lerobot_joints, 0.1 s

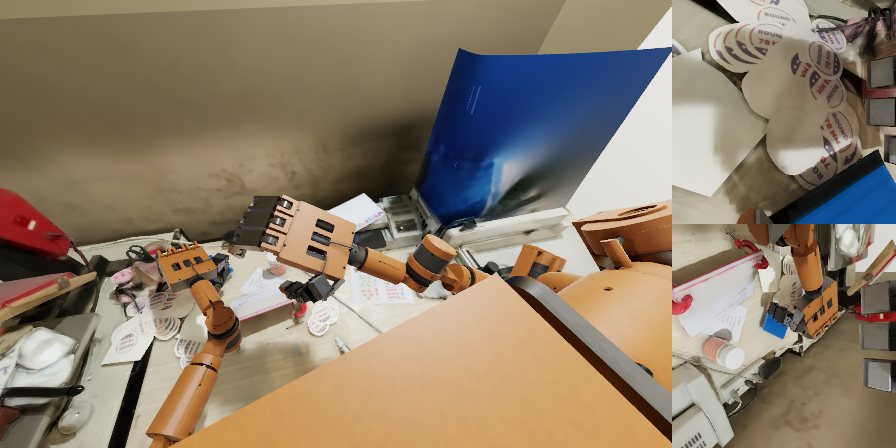R joints 119 -62 -134 -119 -21 1 50, 373 -13 328, 25 25 -94, -96 -4 -27, 88, tips -131 -41 141, -191 -138 125, -170 -170 123, -143 -195 110. L joints -100 -100 -62 63 -84 50 -80, 599 235 56, -29 15 -95, 40 91 2, 99, tips -128 42 142, -203 166 111, -165 185 118, -136 209 109. Torso joints 599. Base. Head -25 48. Camera 83 -25 783, 59 -27 -76, -42 -91 0
{"right_j1.pos": 118.7, "right_j2.pos": -61.9, "right_j3.pos": -133.9, "right_j4.pos": -119.2, "right_j5.pos": -20.7, "right_j6.pos": 1.3, "right_j7.pos": 49.8, "right_grip.pos": 77, "right_thumb_x.pos": -131.4, "right_thumb_y.pos": -40.5, "right_thumb_z.pos": 141.0, "right_index_x.pos": -191.0, "right_index_y.pos": -138.4, "right_index_z.pos": 125.4, "right_middle_x.pos": -170.0, "right_middle_y.pos": -170.5, "right_middle_z.pos": 123.0, "right_ring_x.pos": -143.4, "right_ring_y.pos": -195.4, "right_ring_z.pos": 109.9, "left_j1.pos": -100.1, "left_j2.pos": -99.5, "left_j3.pos": -62.2, "left_j4.pos": 62.9, "left_j5.pos": -84.2, "left_j6.pos": 49.6, "left_j7.pos": -79.9, "left_grip.pos": 82, "left_thumb_x.pos": -128.1, "left_thumb_y.pos": 42.2, "left_thumb_z.pos": 141.7, "left_index_x.pos": -202.7, "left_index_y.pos": 166.2, "left_index_z.pos": 110.8, "left_middle_x.pos": -164.6, "left_middle_y.pos": 185.2, "left_middle_z.pos": 118.2, "left_ring_x.pos": -135.8, "left_ring_y.pos": 209.0, "left_ring_z.pos": 108.9, "t1.pos": 599.0, "forward.pos": 0.0, "left.pos": 0.0, "turn_left.pos": 0.0, "pan.pos": -25.1, "tilt.pos": 48.1}

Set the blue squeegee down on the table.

{"right_j1.pos": 118.7, "right_j2.pos": -61.9, "right_j3.pos": -133.9, "right_j4.pos": -119.2, "right_j5.pos": -20.7, "right_j6.pos": 1.3, "right_j7.pos": 49.8, "right_grip.pos": 76, "right_thumb_x.pos": -131.4, "right_thumb_y.pos": -40.5, "right_thumb_z.pos": 141.0, "right_index_x.pos": -191.0, "right_index_y.pos": -138.4, "right_index_z.pos": 125.4, "right_middle_x.pos": -170.1, "right_middle_y.pos": -170.5, "right_middle_z.pos": 122.9, "right_ring_x.pos": -143.4, "right_ring_y.pos": -195.4, "right_ring_z.pos": 109.8, "left_j1.pos": -99.4, "left_j2.pos": -99.5, "left_j3.pos": -62.6, "left_j4.pos": 64.8, "left_j5.pos": -85.6, "left_j6.pos": 48.9, "left_j7.pos": -77.5, "left_grip.pos": 81, "left_thumb_x.pos": -128.1, "left_thumb_y.pos": 42.3, "left_thumb_z.pos": 141.7, "left_index_x.pos": -202.5, "left_index_y.pos": 166.0, "left_index_z.pos": 110.9, "left_middle_x.pos": -164.2, "left_middle_y.pos": 184.8, "left_middle_z.pos": 118.3, "left_ring_x.pos": -135.7, "left_ring_y.pos": 208.9, "left_ring_z.pos": 109.0, "t1.pos": 599.0, "forward.pos": -0.1, "left.pos": 0.0, "turn_left.pos": 0.0, "pan.pos": -25.2, "tilt.pos": 48.1}
